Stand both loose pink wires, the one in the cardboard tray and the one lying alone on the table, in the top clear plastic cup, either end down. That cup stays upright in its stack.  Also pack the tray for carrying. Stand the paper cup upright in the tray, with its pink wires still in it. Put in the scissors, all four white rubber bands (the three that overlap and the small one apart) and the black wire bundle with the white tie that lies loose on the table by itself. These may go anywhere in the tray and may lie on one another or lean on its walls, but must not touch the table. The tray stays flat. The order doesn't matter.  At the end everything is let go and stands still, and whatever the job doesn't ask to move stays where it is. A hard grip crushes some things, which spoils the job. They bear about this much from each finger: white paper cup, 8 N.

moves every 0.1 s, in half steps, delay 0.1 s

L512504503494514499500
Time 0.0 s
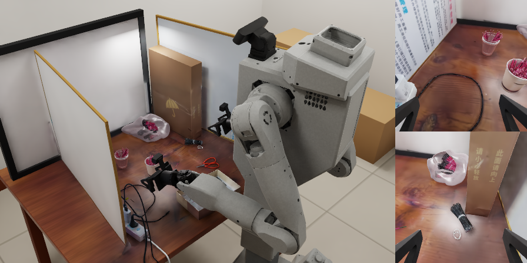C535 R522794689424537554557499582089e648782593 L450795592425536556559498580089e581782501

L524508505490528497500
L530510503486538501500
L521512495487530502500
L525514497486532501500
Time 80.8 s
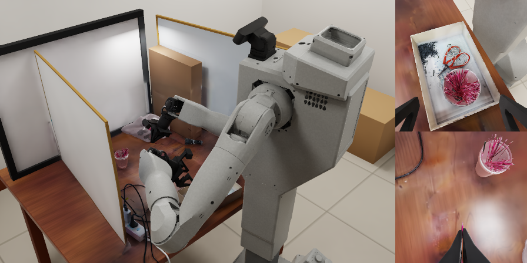C535 R446800659446582481451488586001e572785630 L496796589571566524531501405089e486752472

R465472506480510527500
R467478499479508525500
R467482499478508524500e495500489
R468480501479506525500e501500502
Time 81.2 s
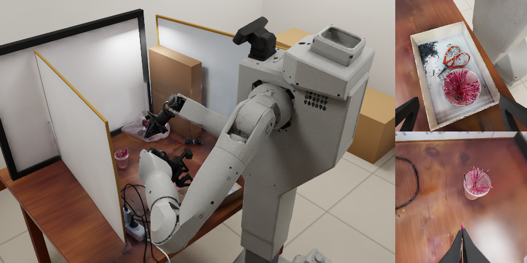C535 R439793661429565474460493591001e569784624 L496796589571566524531501405089e486752472

R475484510480506524500
R476484522480508524500
R474484509484506522500e499500506
R473486490486502518500e509502516
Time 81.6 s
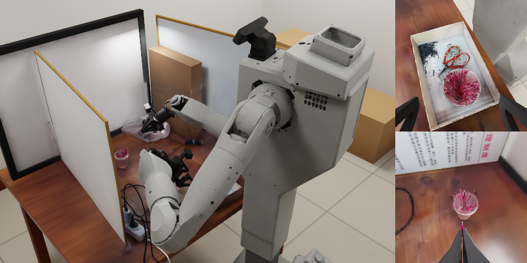C535 R434788664417548470466499594001e568784623 L496796589571566524531501405089e486752472

R489498495493500507500
R503508518
R501504509
hold
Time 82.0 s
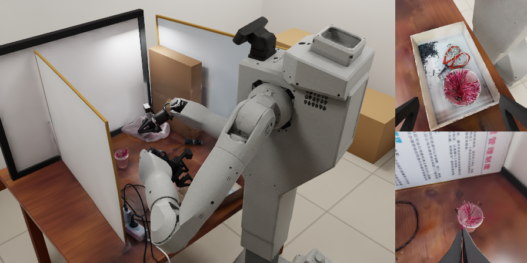C535 R433789663416544468465501594001e569784624 L496796589571566524531501405089e486752472

hold
hold
R486500495501500504500
R474498492497500510500
R458496483493500515500e491496511
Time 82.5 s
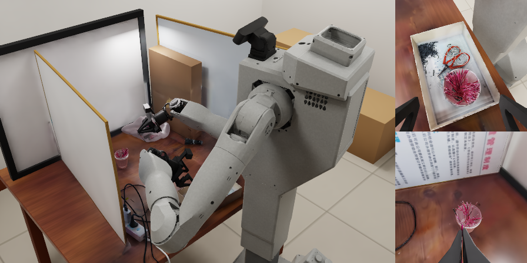C535 R431789663415542469465499594001e568784624 L496796589571566524531501405089e486752472

R447492474491500519500e488494518
R448496479496498518500
R451498491493500517500
R448496486491500519500e476488515
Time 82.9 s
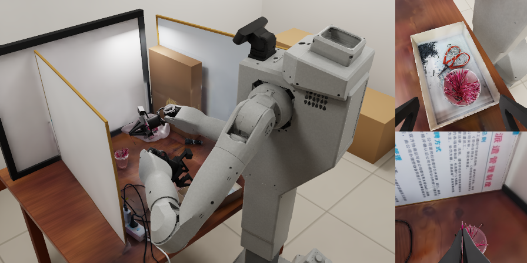C535 R421789659410529467465499594001e565782626 L496796589571566524531501405089e486752472

R441492473491500519500e476486522
R451508476495498516500
R461524494495500514500
R478542501496502505500e493494525
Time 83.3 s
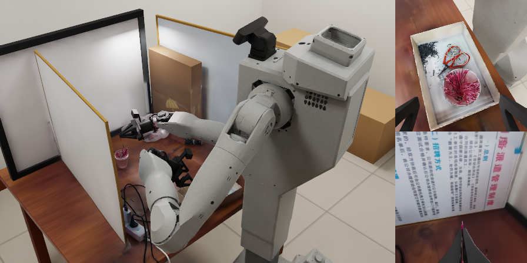C535 R410789655407515466465498594001e560780628 L496796589571566524531501405089e486752472

R492548496e506498533
R503546500
R505540516
R503538510
